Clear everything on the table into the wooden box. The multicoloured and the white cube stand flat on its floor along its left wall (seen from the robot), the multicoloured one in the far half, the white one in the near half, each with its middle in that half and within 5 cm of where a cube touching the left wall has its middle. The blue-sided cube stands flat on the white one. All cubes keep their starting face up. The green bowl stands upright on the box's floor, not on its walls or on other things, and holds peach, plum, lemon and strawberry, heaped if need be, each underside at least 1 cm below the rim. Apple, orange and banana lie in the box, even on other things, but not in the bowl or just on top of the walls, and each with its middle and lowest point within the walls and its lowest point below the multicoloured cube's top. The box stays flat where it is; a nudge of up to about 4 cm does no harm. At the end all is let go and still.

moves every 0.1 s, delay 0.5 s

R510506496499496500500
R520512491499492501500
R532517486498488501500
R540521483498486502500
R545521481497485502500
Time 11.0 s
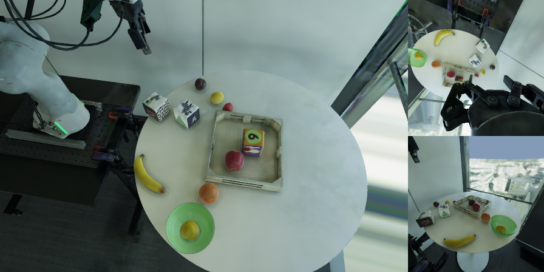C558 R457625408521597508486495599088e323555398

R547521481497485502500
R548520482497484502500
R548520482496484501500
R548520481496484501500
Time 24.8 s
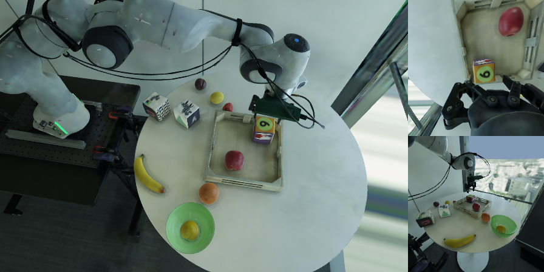C558 R557690382500600499405501532079e439601393

R436493487501527498500
R436493487502527498500
R437493486502528497500
R439493486502528497500
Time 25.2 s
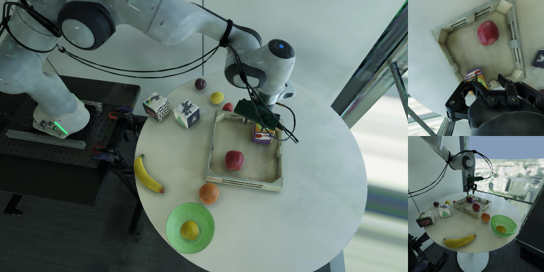C558 R544690376498600499416499555062e432586393

R439493486501528497500
R440493487501527497500
R441493488501527496500
R441494488501528496500
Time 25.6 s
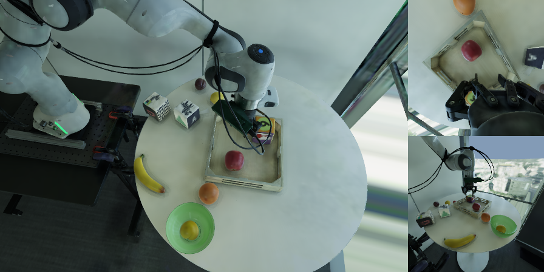C558 R530690371497600498433499574062e424575394

R441494488501528496500
R442494488502528496500
R443493488502528496500
R443493488502528496500
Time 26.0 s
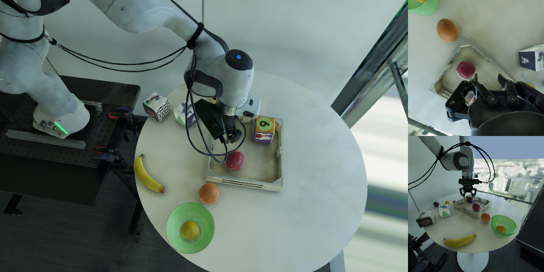C558 R516690365496600498455500589062e416566394

R444493488501527496500
R444493489501527496500
R444494489501527496500
R444494488500527496500
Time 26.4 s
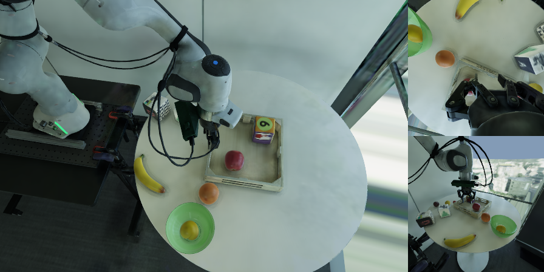C558 R502690360496600498480501598062e409560394

R444494488500527496500
R444494489500527496500
R444494490500526496500
R445494490500526495500
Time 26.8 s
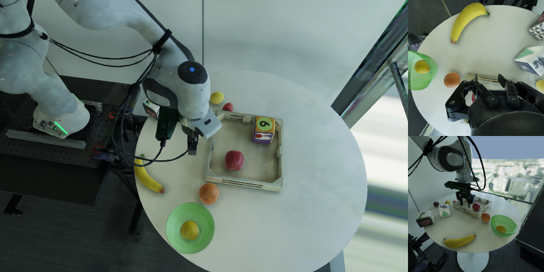C558 R488690355496600500506501600062e401555393

R446494490501526495500
R446495490501527495500
R447495490501526495500
R460495496501519495500
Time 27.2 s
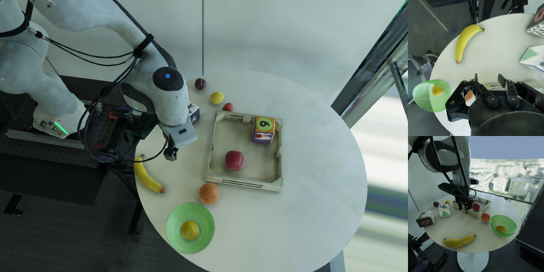C558 R474690350496600499533502594062e392551391

R465495498501517495500
R469496500501516495500
R470497499501515495500
R473497499501513495500
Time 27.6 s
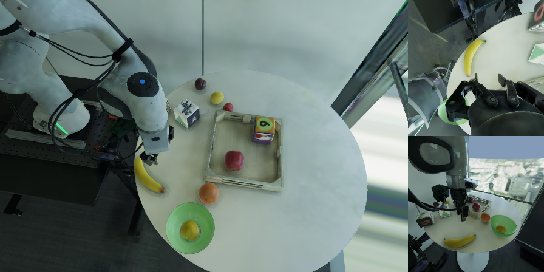C558 R460690344495600499556504583062e383549389

R476497500501511495500
R480497501501509495500
R482497502501508496500
R484498503501507496500
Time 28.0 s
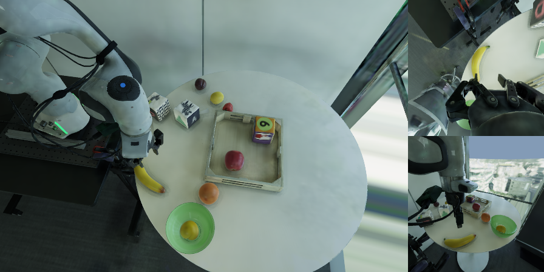C558 R451690342496600499569504572062e376547387

R484498503501507496500
R484498503501507496500
R485498503501506496500
R488498504501505495500
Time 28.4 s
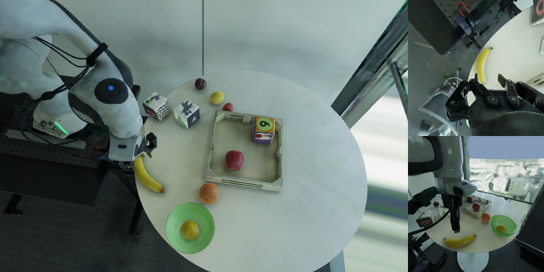C558 R445689340496600499576504565062e372546387

R490498505501503495500
R492498506501502496500
R493498506501502496500
R494498506501502496500
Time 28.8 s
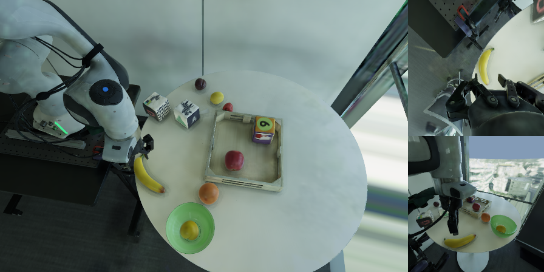C558 R443689339496600499579504561062e370546387

R494499506501502496500
R494499506501501496500
R496498504501501497500
R498498503
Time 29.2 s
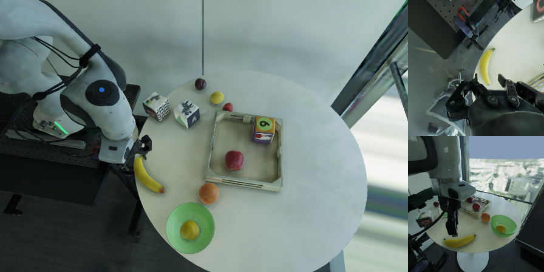C558 R442689338496600499581503559062e368546387

hold
hold
R501501498
R500502498
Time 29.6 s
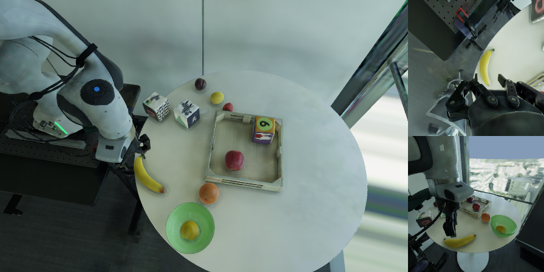C558 R440689339499600500581501558062e366546387

R500502498
R500502498
R500502498
R500502498
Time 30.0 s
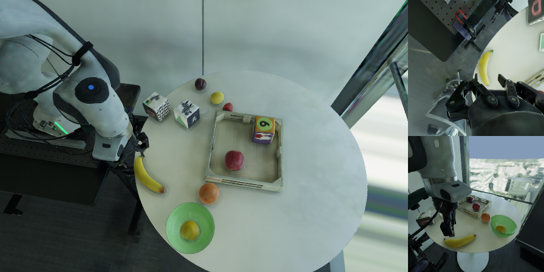C558 R440688340501600501582499558062e363546387

R500502498
R500502498
R501502498
R501501498
R501500498
R502499498
R502499499
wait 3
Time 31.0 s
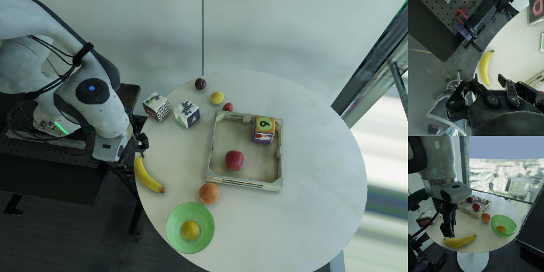C558 R440689340500600500582500557062e364546387

hold
R500510501
R500521501
R500532502
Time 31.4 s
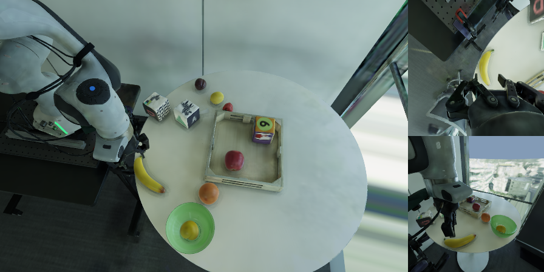C558 R440689340500600500582500557062e365546387

R499541503501499500500
R499545503
R498544502
R498534501
R500529501
R502523501
R503520500
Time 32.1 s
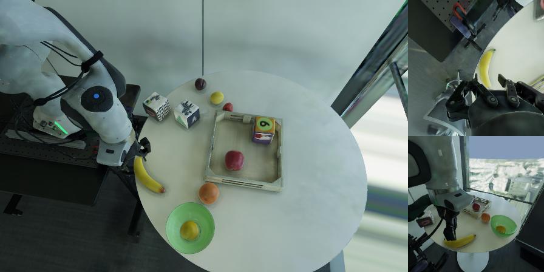C558 R440696340501600500582499558062e373547386

R502518499
R501514497
R501511497
R501510498
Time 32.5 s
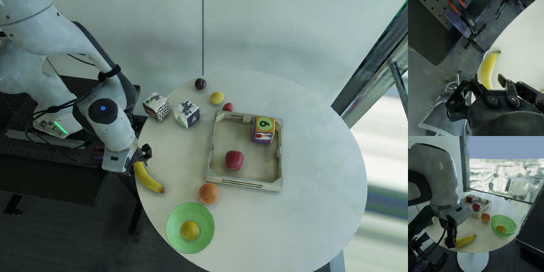C558 R439707340500600501582500558062e387550386

R500510499
R500510500
R499510499
R500507499
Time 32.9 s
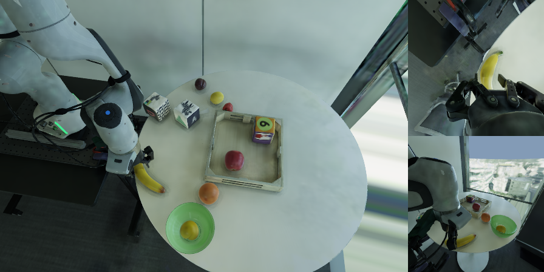C558 R439712341499600500581500558062e394553386

R500504499
R501502499
hold
R501500499500500499460
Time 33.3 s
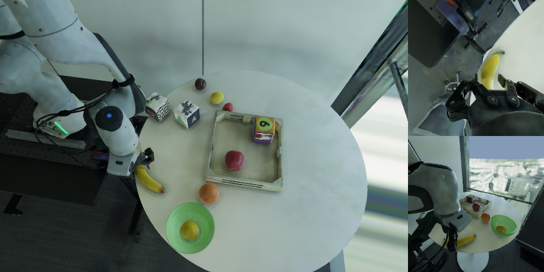C558 R439715341499600500581500558062e397554385

R501499499500500499460
R500500499500500499460
R500500500500500499460
R500500500500500500461
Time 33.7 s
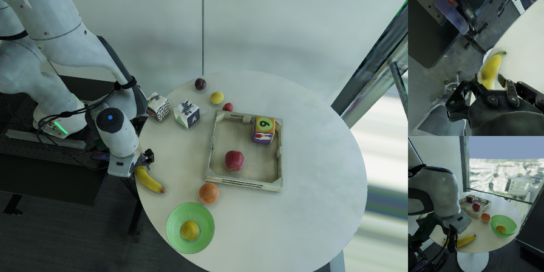C558 R439716341499600500581501559062e398555384

R499500501500500500464
R499500501500500500465
R499500501500500500465
hold
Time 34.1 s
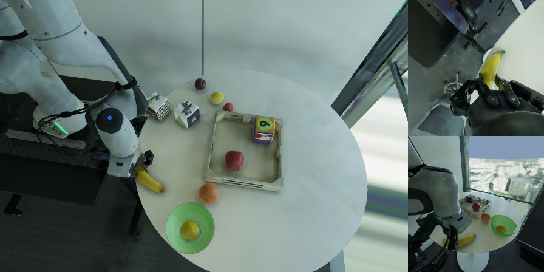C558 R439716340500600500581500558037e398555384

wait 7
R505489503500503500490
R511478505500506501490
R523472509500509500490
R534468515501511500490
R541470518502512500490
R543473517503512500490
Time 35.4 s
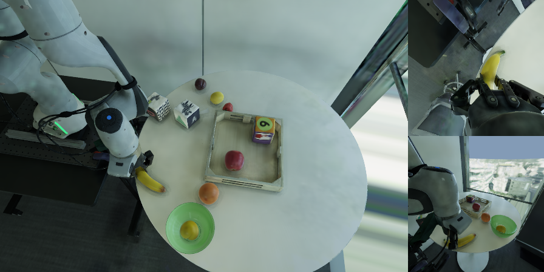C558 R440716340500600500581500558035e398555385

R543477515502513501490
R542479513502513502490
R542481513502513502490
R542482512501513502490
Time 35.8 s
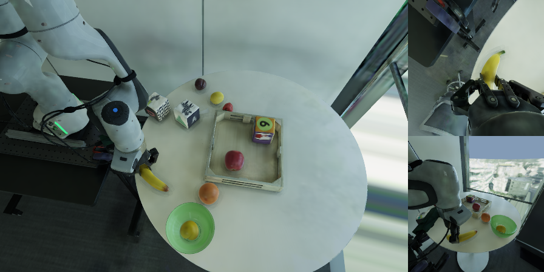C558 R446711341500600498585501552035e396554388

R542484510501514503490
R543486510500514504490
R544487509500514504490
R544488509499513504490
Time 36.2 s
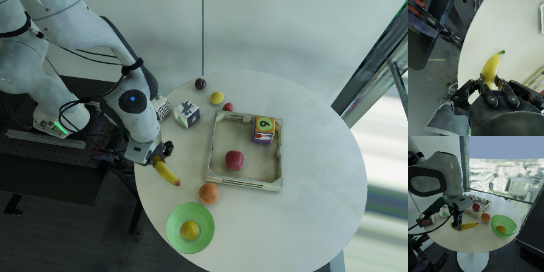C558 R459705347502600499591498542035e396553391

R544488509499513504490
R544488509499514504490
R544487510500514504490
R545487510500514504490
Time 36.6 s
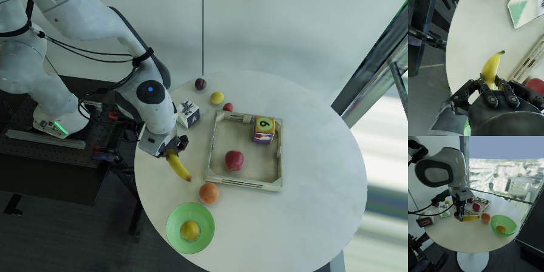C558 R472701351503600501595497529035e398554393

R545487511500514504490
R546487512500514504490
R547488513500514504490
R547488514500514504490
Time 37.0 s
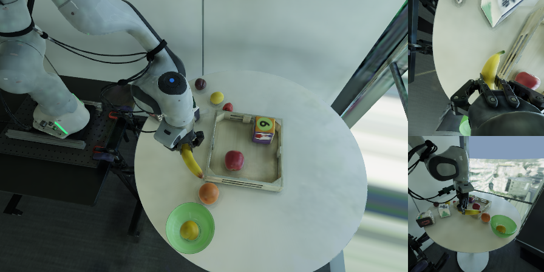C558 R485697355503600501598497517035e402556396

R547493514500515503490
R546499514500516503490
R535514510500512503490
R524527507499507504490
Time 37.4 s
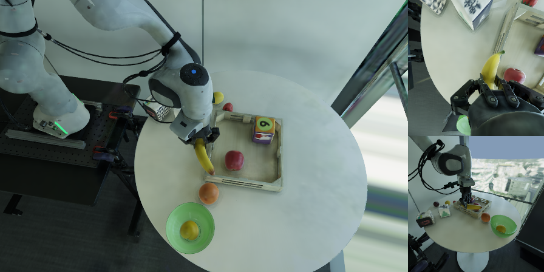C558 R497693358503600500600497505035e407559398

R513536503499504504490
R508539501499503504490
R508527499500503502490
R509523498
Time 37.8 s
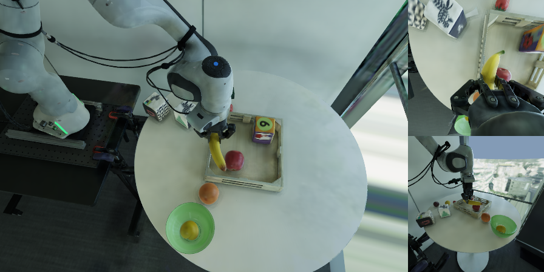C558 R510691361503600501600497492035e414564400

R509519498
R509517499
R508517499
R505519499
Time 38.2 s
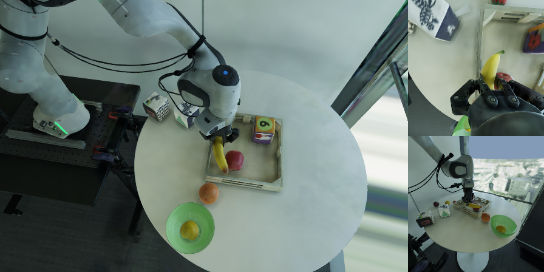C558 R512700363500600501599500489035e420570402

R502518500
R501517500
R501513500
R502510500
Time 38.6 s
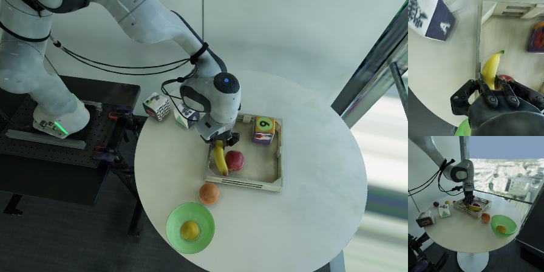C558 R514707363500600501599500487035e424574402

R502509500
R502506500
R503504500
R503501500
